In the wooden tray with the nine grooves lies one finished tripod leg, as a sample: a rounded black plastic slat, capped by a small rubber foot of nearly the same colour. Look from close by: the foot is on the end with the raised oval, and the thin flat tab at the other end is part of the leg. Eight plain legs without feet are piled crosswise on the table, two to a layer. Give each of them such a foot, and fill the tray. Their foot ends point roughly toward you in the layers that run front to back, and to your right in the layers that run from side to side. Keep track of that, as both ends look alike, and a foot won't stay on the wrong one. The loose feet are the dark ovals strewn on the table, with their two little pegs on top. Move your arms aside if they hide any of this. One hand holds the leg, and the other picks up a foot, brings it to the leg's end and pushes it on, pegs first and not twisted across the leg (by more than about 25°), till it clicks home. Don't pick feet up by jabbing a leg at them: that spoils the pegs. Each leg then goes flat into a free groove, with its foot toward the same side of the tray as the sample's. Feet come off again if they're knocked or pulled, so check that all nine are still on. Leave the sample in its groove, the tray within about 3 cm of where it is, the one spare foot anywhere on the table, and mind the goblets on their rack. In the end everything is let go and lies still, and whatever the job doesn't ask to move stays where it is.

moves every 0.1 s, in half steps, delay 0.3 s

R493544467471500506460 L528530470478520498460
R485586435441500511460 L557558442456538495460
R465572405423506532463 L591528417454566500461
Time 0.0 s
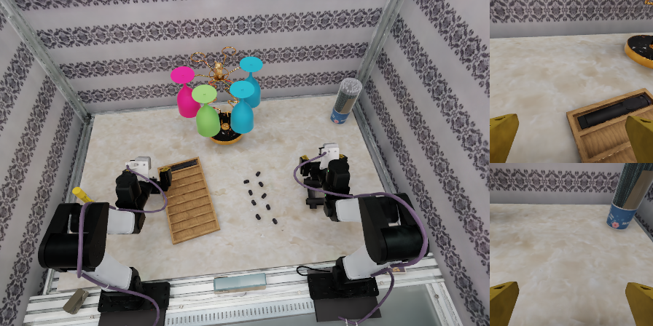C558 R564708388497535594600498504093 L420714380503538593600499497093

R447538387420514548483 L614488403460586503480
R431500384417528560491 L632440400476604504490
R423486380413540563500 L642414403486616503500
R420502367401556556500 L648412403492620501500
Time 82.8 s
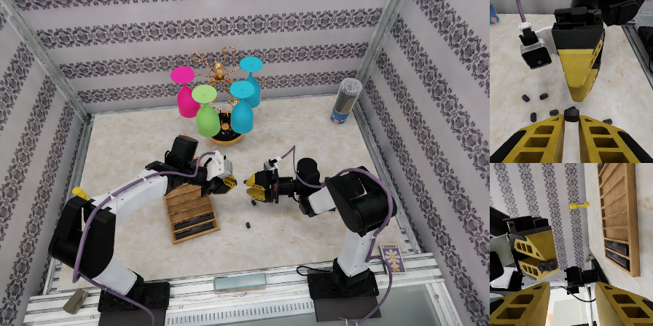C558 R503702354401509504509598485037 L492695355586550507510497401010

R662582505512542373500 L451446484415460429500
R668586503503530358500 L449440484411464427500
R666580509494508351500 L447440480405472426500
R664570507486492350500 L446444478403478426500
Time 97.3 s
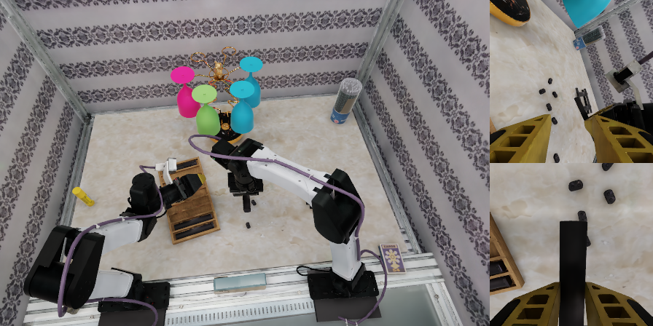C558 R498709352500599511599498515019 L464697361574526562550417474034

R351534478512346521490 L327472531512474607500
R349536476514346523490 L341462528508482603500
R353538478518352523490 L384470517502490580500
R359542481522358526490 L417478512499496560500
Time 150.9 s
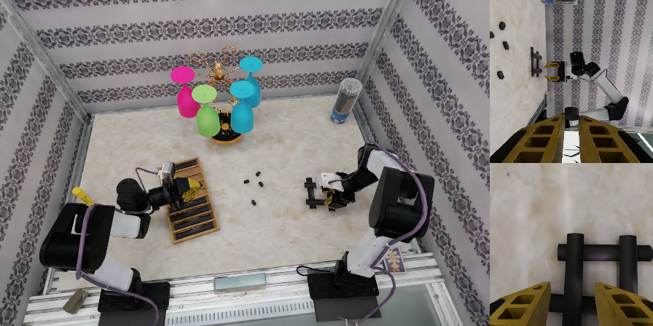C558 R566723354448585498500502600036 L467691350596501529501400502010

R503532516508506499500
R503544512506508500500
R500550502502508500500
R498548498500506502500
R496536500
R496528502502504502500
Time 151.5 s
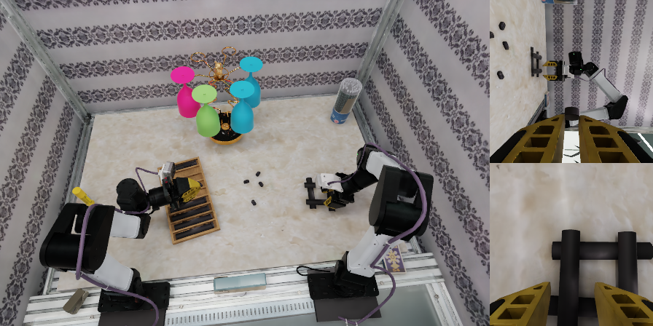C558 R567726355448585500501501600036 L467691350596501529501400502010

R498520502
R496514502
R496510502
R496510500
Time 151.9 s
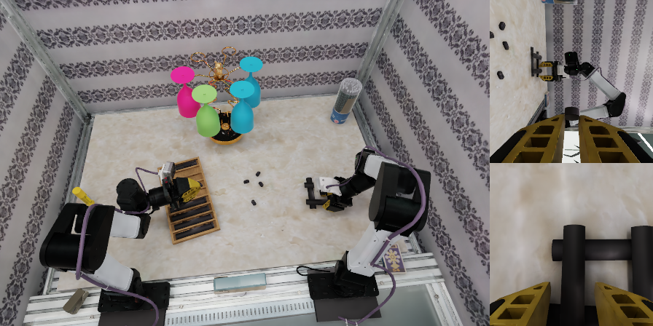C558 R567730354448585499502502600036 L467691350596501529501400502010

R496510500
R496510500
R496508500
R496504502
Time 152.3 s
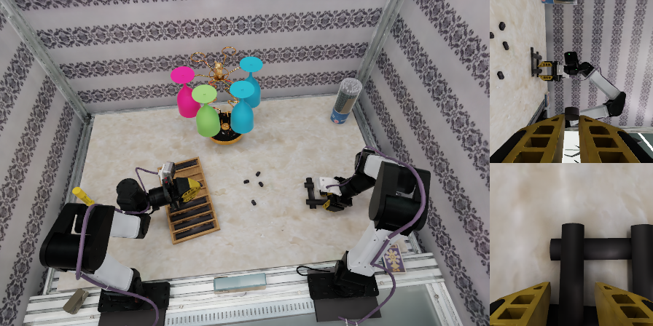C558 R567731354448585500502502600036 L467691350596501529501400502010

R498502502
hold
hold
R498500498498500500463
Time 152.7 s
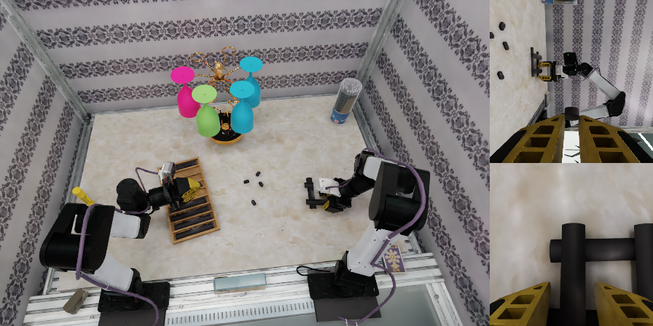C558 R567732354447585501503501600036 L467691350596501529501400502010

R498500498498500500463
R500500500500500500482
R500500500500500498482
R500500500500500498482
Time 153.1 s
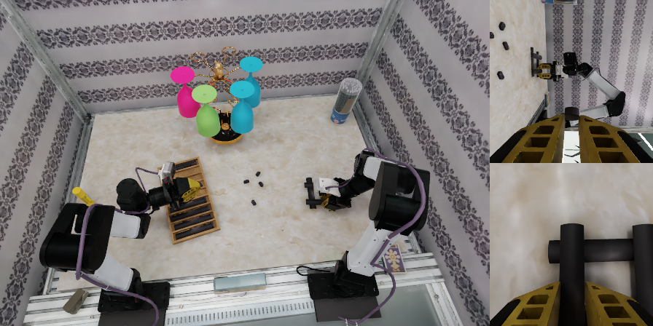C558 R566732354447585501504501600019 L467691350596501529501400502010

hold
hold
R499488490494498500490
R500476480490498499490
R502456480485504493490
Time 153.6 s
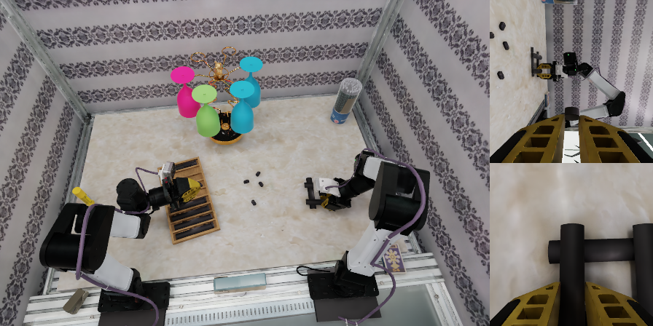C558 R566732354447585501504501600019 L467691350596501529501400502010

R505438486483508485490
R500428500472530468490
R490424505459548455490
R476436504446574444490
R474446500441596435490
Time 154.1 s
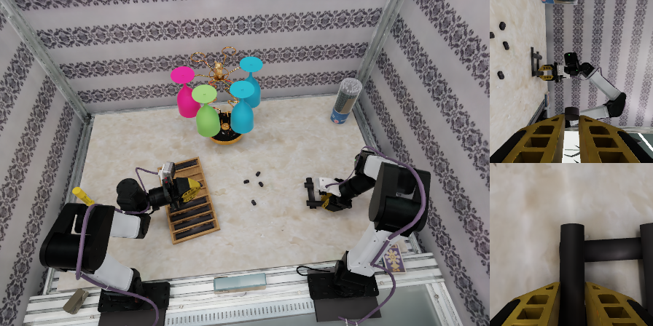C558 R566729352449586497508509599019 L467691350596501529501400502010

R476452500450616426490
R478452502460626421490
R479456506476634418490 L516500505504500498500
R481458511490636417490 L531502510506498498500
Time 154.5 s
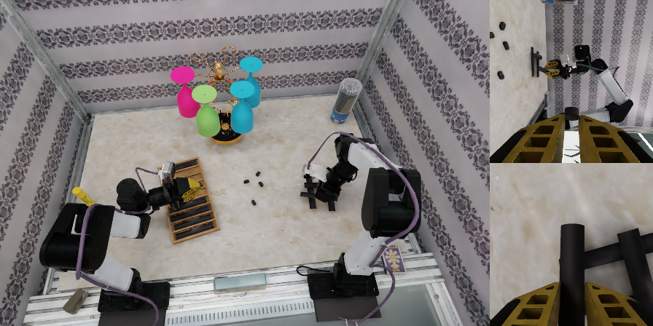C558 R560722355465593489533523592019 L467691350596501529501400502010

R483462513508640420490 L576516506504506498500
R483460517524640422490 L614530505502514498500
R482456521544638429490 L644542503502522500500
R480454529559636434490 L654544506502522500500
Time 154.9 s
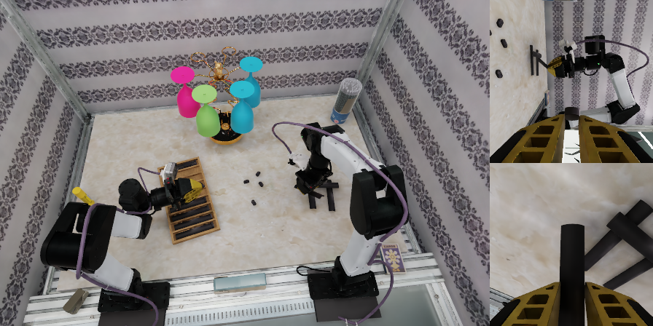C558 R550715357496599487587510548019 L470692349596501527501400502010

R478452530574634446490 L648538510506518498500
R475450532586630455490 L638534511506516498500
R476452528591622469490 L603522520506508496500
R474454526592614479490 L576514526506502496500
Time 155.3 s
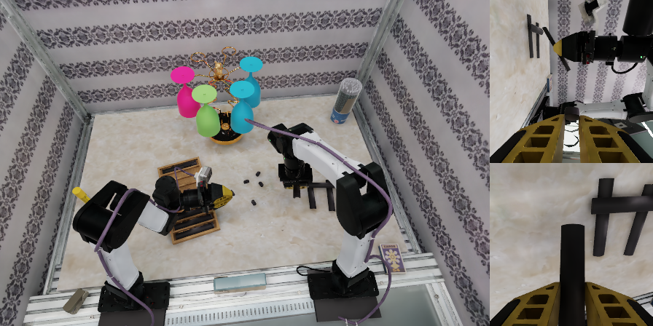C558 R541711359521598497597478487019 L494699346600504508503400506010

R486460523577592486490 L544512526
R492464523563570489490 L528514524
R508470523543544489490 L515518517498494502500
R515472519529526488490 L511520513
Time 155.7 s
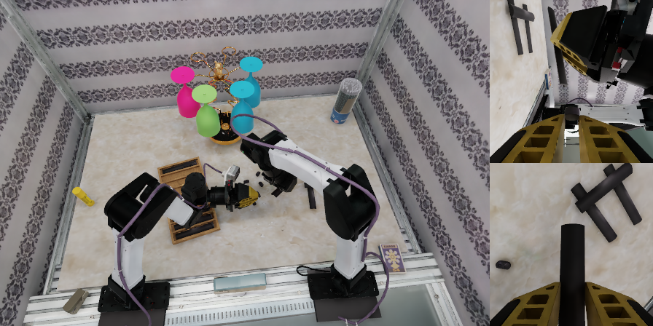C558 R532708360537592515571483431019 L511701347600501499501400501010

R517472517521512488490 L509522511
R515474515515504487490 L509522511
R513474515513500487490 L509522511
R513476515511498487490 L507522511
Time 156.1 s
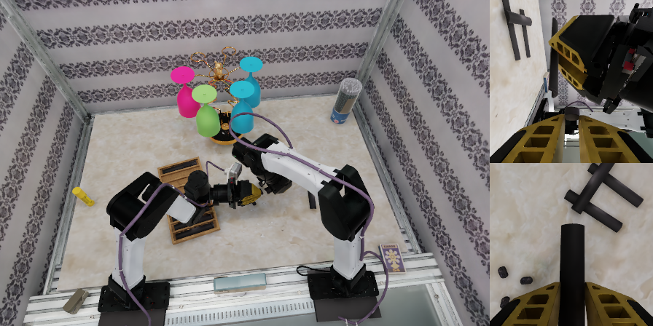C558 R531707361541589521552496414019 L513700348600501500501400501010

R511478513509498487490 L505516508
R509484509507498490490 L504506506
R508492505503498492490 L504498504
R506498502
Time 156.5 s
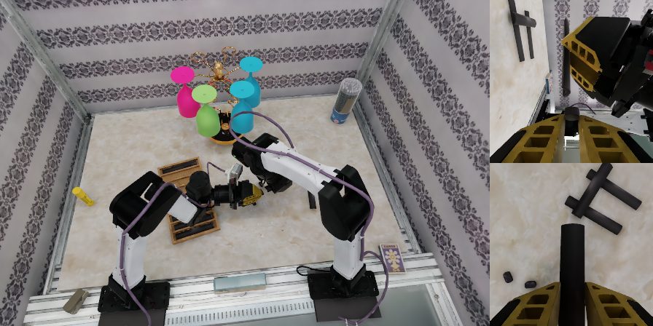C558 R531705362543587523550498413019 L513703349600502501502400502010

hold
hold
hold
hold
